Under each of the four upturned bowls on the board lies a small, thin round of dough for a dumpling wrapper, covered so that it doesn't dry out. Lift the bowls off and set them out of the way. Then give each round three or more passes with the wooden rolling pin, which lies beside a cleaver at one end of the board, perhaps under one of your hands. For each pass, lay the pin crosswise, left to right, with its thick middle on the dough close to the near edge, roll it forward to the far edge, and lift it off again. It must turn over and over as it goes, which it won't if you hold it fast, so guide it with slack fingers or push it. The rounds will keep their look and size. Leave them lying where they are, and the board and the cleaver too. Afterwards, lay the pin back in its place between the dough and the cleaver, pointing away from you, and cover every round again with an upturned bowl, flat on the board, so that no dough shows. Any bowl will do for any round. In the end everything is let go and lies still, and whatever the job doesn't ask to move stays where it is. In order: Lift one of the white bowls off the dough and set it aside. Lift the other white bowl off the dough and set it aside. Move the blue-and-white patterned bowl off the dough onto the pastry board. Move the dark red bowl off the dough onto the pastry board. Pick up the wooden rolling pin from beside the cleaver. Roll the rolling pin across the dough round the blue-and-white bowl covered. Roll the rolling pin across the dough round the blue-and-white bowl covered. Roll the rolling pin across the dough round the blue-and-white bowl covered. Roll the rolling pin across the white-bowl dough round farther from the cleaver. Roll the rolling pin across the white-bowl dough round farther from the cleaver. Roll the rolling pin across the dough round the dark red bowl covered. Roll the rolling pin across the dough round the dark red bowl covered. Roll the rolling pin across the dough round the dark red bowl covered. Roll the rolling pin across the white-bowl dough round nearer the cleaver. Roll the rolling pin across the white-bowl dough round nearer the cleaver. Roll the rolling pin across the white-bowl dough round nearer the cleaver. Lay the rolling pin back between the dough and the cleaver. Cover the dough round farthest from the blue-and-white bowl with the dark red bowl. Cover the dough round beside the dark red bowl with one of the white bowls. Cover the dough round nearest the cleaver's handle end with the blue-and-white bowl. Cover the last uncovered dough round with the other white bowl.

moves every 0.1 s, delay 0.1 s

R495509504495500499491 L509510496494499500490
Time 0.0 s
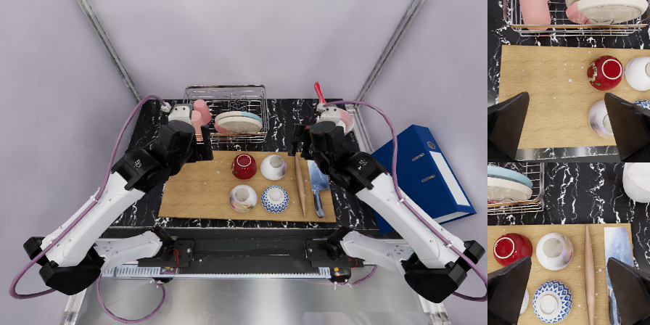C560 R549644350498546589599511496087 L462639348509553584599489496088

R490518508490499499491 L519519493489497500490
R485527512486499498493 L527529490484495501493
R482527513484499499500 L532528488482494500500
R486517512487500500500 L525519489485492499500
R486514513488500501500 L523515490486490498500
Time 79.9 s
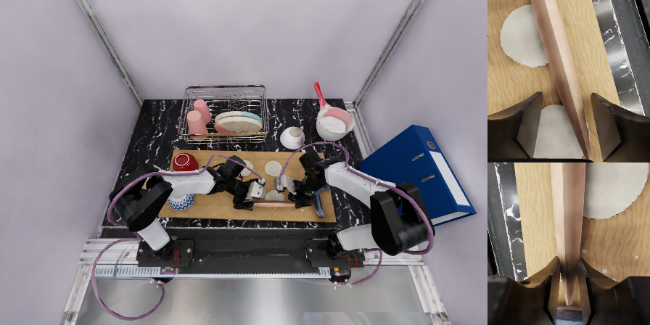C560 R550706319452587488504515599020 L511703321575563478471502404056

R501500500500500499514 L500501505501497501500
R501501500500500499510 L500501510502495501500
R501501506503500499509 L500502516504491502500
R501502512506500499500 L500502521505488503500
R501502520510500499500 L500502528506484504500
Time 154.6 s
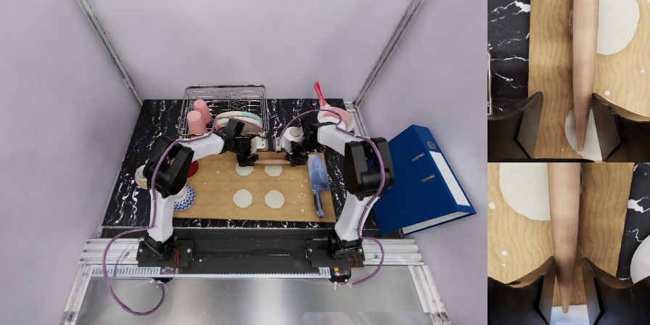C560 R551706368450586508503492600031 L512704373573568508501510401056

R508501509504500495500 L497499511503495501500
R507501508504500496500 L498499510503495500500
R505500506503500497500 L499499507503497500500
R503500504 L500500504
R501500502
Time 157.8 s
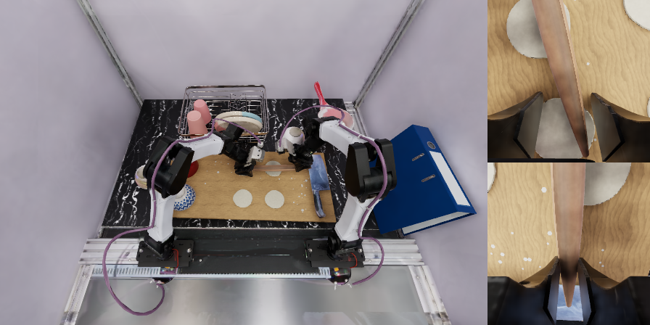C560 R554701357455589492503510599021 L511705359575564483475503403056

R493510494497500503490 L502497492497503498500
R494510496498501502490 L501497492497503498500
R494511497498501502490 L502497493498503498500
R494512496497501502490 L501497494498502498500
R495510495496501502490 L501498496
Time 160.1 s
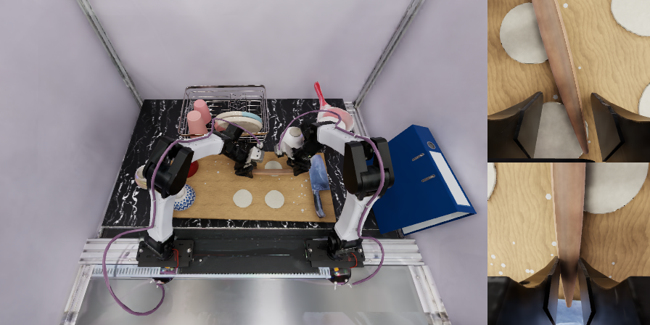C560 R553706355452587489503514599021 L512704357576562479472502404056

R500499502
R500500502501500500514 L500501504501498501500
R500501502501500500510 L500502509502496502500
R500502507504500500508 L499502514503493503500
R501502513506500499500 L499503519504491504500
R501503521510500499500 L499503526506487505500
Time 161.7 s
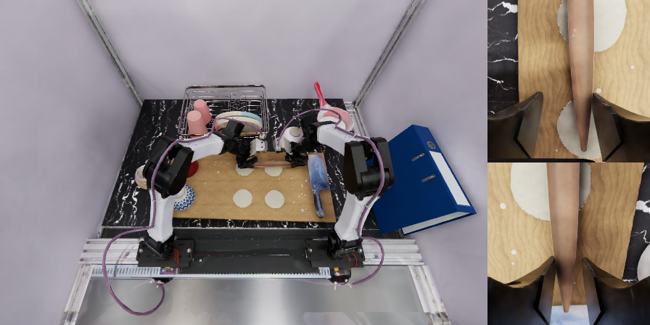C560 R551706367450586505503496600031 L512704371573568505498509400056

R509503516508501495500 L498497518504492501500
R510503514507501495500 L499497517504493501500
R510503512506501495500 L499497515504494500500
R510503510505501495500 L500497514504495500500
R510503509504501495500 L500497513504496500500
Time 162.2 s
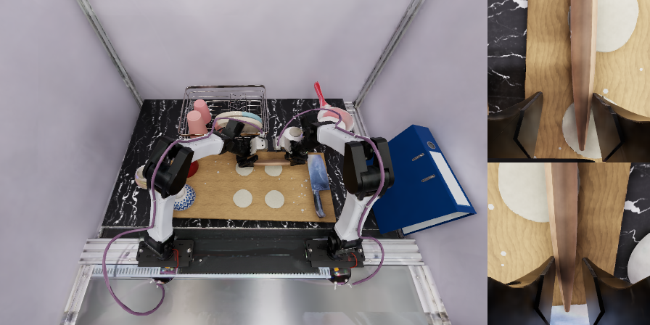C560 R551706369450586509503492600031 L512704373572568508502510400056

R510503508504501496500 L500498512504496500500
R510503508504501496500 L499498512504496500500
R508503507504500496500 L500498510503497500500
R506503504503500497500 L500499507502498500500
R504503501 L500499504
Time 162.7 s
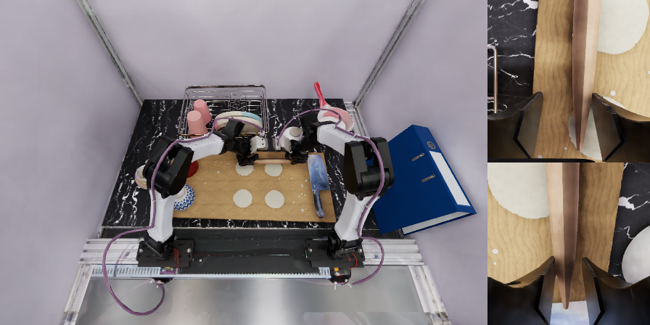C560 R552706371452587511503489599031 L512704375572568512505512401056

R503502499 L500500502
hold
hold
hold
R500499500499501501479 L501500501500500500522
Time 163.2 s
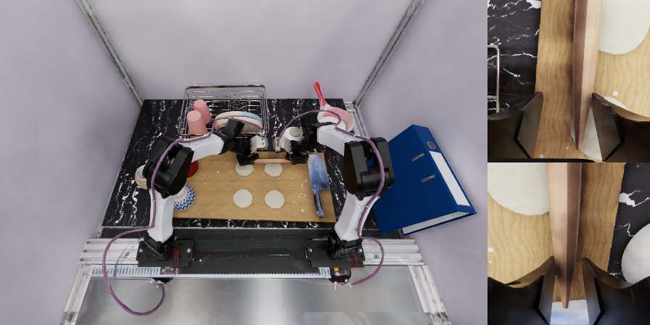C560 R553707371454588512502488599031 L512704375572568513506513401056

R500499499499501501479 L501500501500500500522
R500499499499501501485 L501500501500500500516
R500499499499501501489
R500499499499500501489
R500499500499500500489
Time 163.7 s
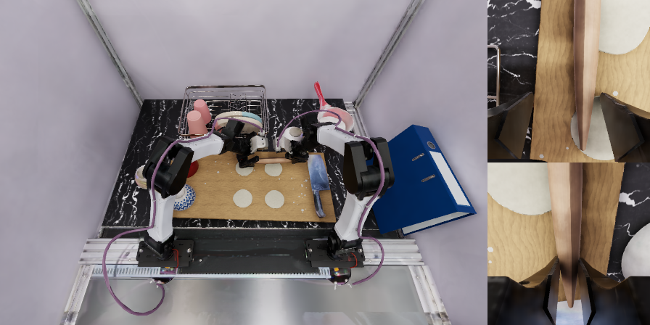C560 R553707371454588512503488599021 L512704375572568513506513401077

hold
R498486499 L492492498
R498473500 L484485495
R498463496500503501490 L471471491
R498456493502507502490 L459459488
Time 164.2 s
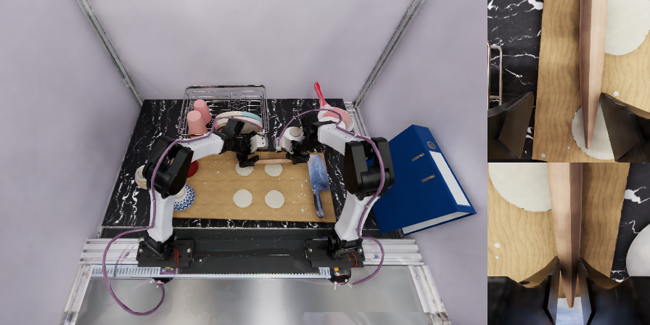C560 R553705370454588509503491600021 L511702376572568514506513401077

R499463485502512502490 L451459485499501502500
R500471479501516503490 L449469480496502505500
R500485475498517502490 L453486476493502507500
R500495474497518502490 L453500474489502510500
R499497479499519502490 L452502475489502512500
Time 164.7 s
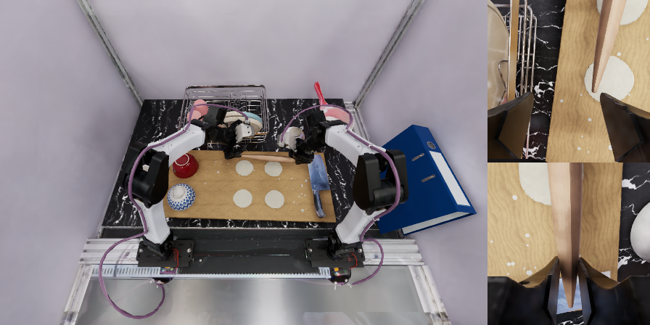C560 R554696362454587515517492598021 L496687377570569519510516402077

R499495481501519502490 L450499478490501512500
R498492483502520502490 L448492482492500513500
R496491485503520502490 L447489485494500514500
R495493485502519502490 L448489485494500514500
R496494483502519502490 L447492483493500514500
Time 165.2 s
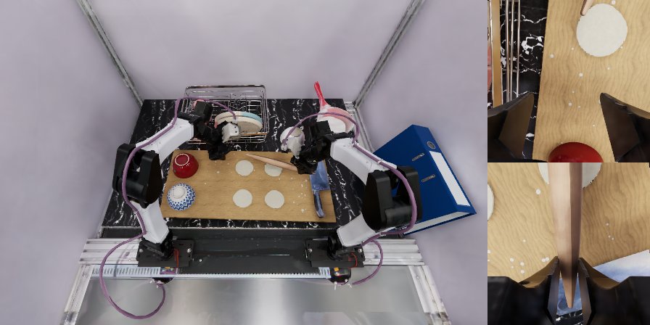C560 R556696351457588521539497592021 L479686374559579514512508401077

R497495483502519502490 L445494481492500515500
R498495484502519502490 L446494481492500515500
R498495484502519502490 L445492481492500515500
R497496484502520502490 L445492481492500515500
R497497484502520502490 L447493481491500515500
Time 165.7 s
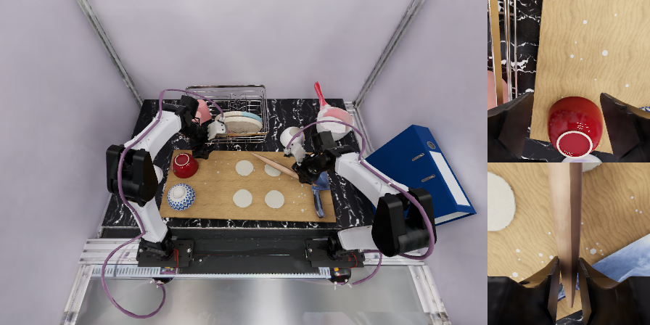C560 R556695341461588527558501581021 L461684373546588511515505401077

R498498487502520501490 L446496480491500515500
R498498491503521501490 L446499480490500515500
R498499496503520500490 L449503479490500513500
R498500496503523500490 L459510480490500511500
R499499497504525500490 L469518482490501509500
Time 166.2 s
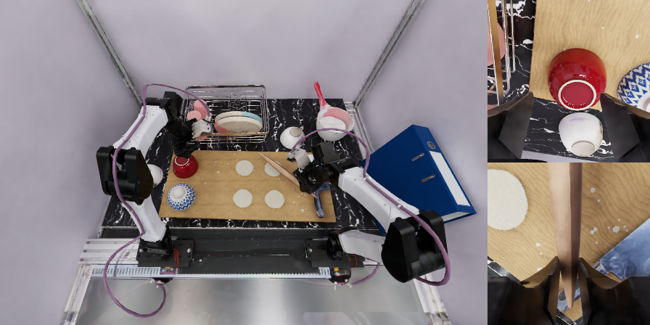C560 R556696332468589533576503564021 L442681372531595509520503402077

R500500497504528499490 L481517483491502507500
R500500497505530499490 L489516483491503505500
R500501498505531499490 L492516482491503503500
R501502498505532499490 L494516482491502502500
R503502498505532499490 L495516482491502501500
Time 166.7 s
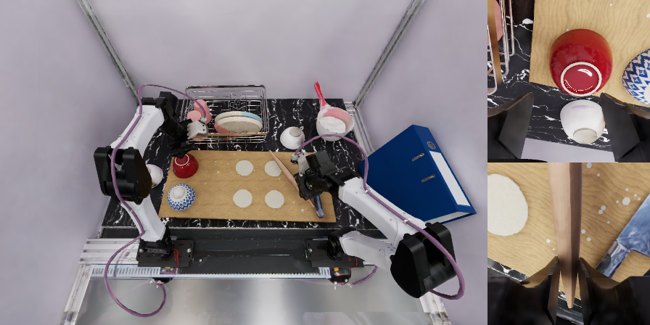C560 R556697327479590539591503542021 L438681372526596510519505402077

R503502498505533498490 L495516482491502501500
R504503497504533498490 L495514484491502501500
R505504496504533498490 L496510488493501501500
R506510499504525498490 L498505493496501501500
R506514502504517497490 L500501496
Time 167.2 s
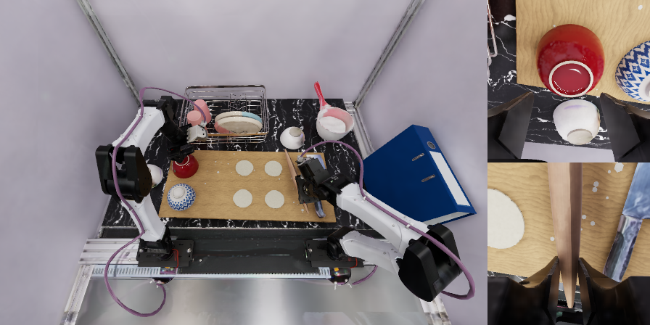C560 R555699323494590543600502510021 L437685369525597503518498402077

R505515505505510497490
R502511509506506498490
R499508512507504498490
R498507513507503499490
R498508513507502498490
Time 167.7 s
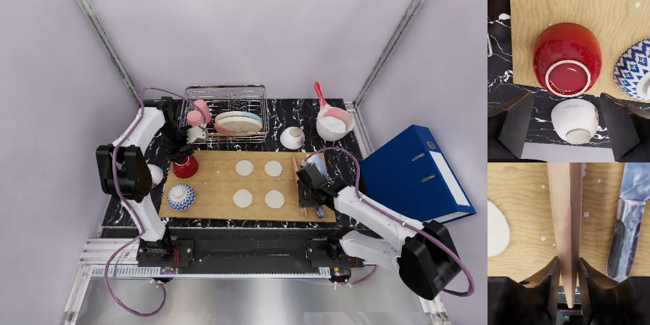C560 R557704321499591541600501499021 L437686368525597502517497402077

R499509511507501498490
R499509511507501498490
R499505512507501498490
R499503511506501498490
R500502509505501497490
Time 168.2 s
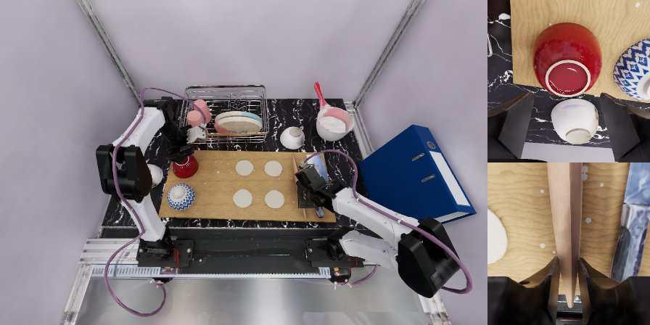C560 R556707322499590543600502499021 L437686368525597502517497402077

R500501509505501497490
R500501508505501497490
R500501508505501497490
R501501507504501498490
R501500506503501499490
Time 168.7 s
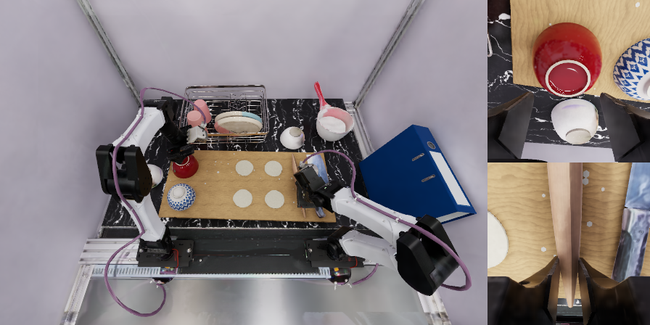C560 R556707323501589545600500499021 L437686368525597502517497402077

R501499504
R501499503
hold
hold
hold
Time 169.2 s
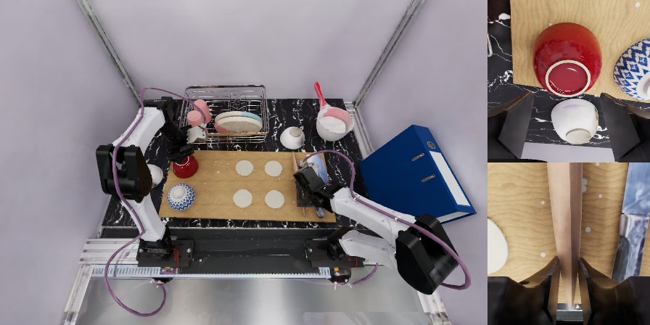C560 R556707324501588547600499498021 L437686368525597502517497402077

hold
R500501499500500500540 L500501500500500499495
R500502499500500500540 L500502500501500500495
R500502499500500500540 L500504500
R501503498499500500520 L501506499
R501489498499500500516 L500507501
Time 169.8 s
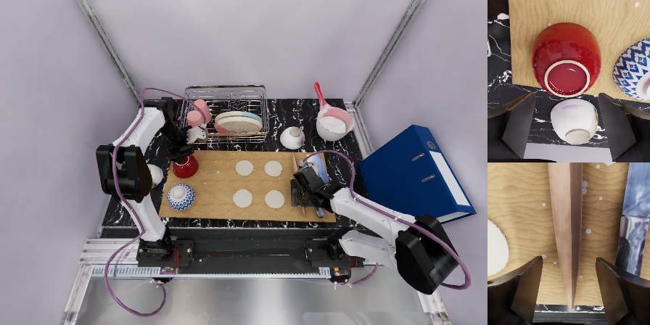C560 R556707325501588548600500498065 L437686367525597501517497402073

R501476497499500500509 L500508502
R500462499 L500508503
R499449502 L500508502
R500453502 L500507502
R504463509497500498500 L500506502
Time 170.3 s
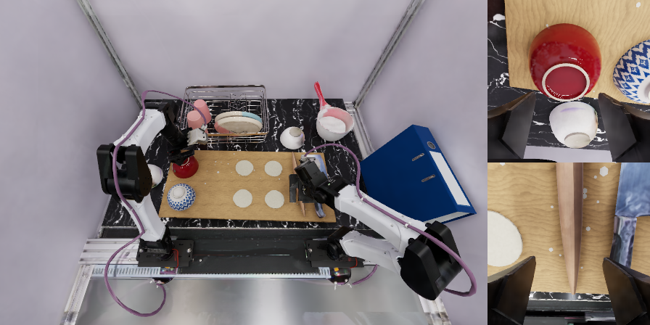C560 R555697326500587550600501498077 L437688367525597501517496402073

R507472517495500497500 L500506502
R507477523495500497500 L501505502
R504484531495498499500 L501506502
R501490534496496500500 L500506502
R499494540496496501500 L500506502
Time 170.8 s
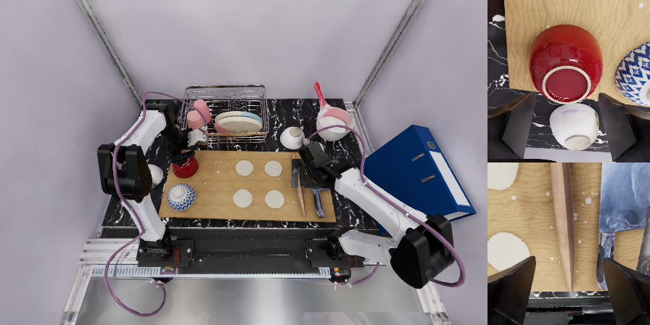C560 R557688337505588547600498494077 L437689367525597501517497402073

R496495529497495502500 L500505501
R494492534499495503500 L500505501
R494491538500495504500 L500506501
R495490547500496504500 L500506501
R495492536500496504500 L500505501
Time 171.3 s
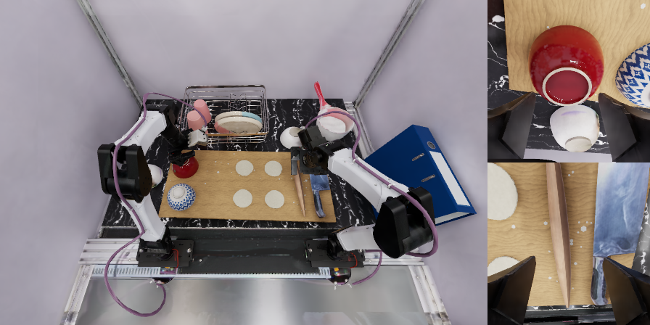C560 R558688349506589544600496494077 L437690367525597502517497402073

R495493535500496504500 L500504501
R494492537500496504500 L500505501
R495491547500496504500 L500505501
R496493535500497503500 L500504500
R497494533499496503500 L500504501
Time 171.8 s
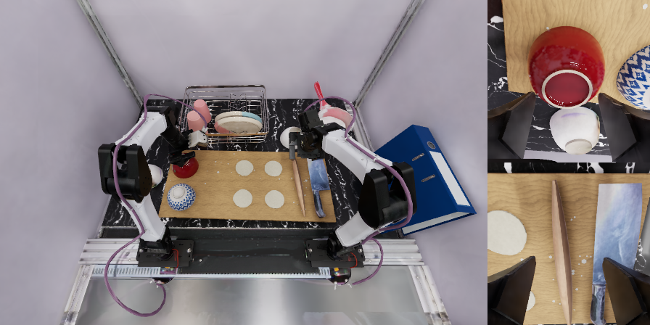C560 R558688365505589544600497495077 L437691368525597502517497402073

R497493534499496503500 L500504501
R497492544499497503500 L500505500
R499495532498497503500 L500504500
R499496528497497503500 L500505500
R499496528496497503500 L500504500
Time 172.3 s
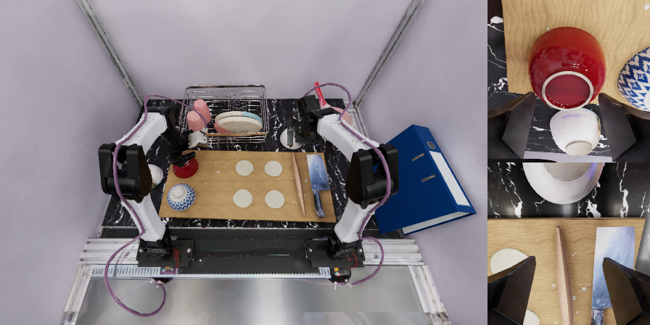C560 R558687379505589546600497495077 L437692368525597502517498402073

R498494539496497503500 L500505501
R499496529497497503500 L500505500
R500499525496497502500 L500505500
R501499520495497502500 L500505500
R499496526496497503500 L500505500
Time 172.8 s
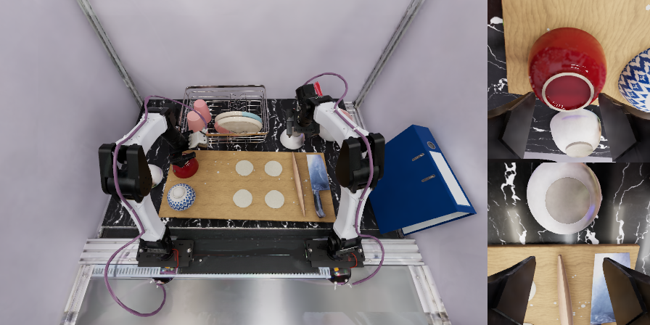C560 R558687393505589545600497495077 L437693368525597502517498402073

R500498525496497503500 L500505500
R501500514495497502500 L500505500
R501502508495497502500 L500504500
R500504504496497502500 L500504500
R500504504496497503500 L500504500
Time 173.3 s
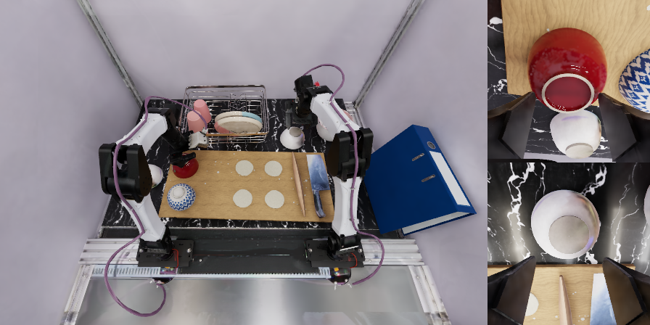C560 R558687403505590544600497495077 L437693368525597503517498402073

R500504505497498503500 L500504500
R500503506497498503500 L500504500
R500503505497498503500 L500503500
R500503505497497503500 L500503500
R500501503498497503500 L500503499
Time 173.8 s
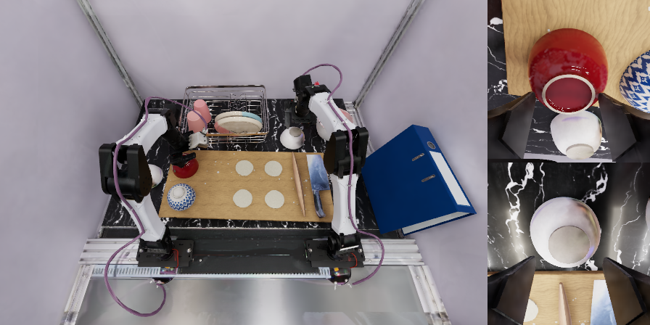C560 R558690406505590543600497495077 L437694368525597503517498402073

R500500500498498503500 L500503499
R500498498498498503500 L500502499
R499498498498498503500
R499498498498498503500
R499498498498498503500
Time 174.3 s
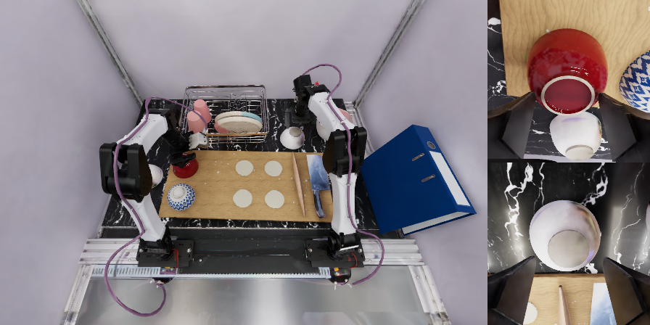C560 R558690407505590543600497495077 L437694368525597502517498402073

R499498499498498503500
hold
hold
R499501498
hold
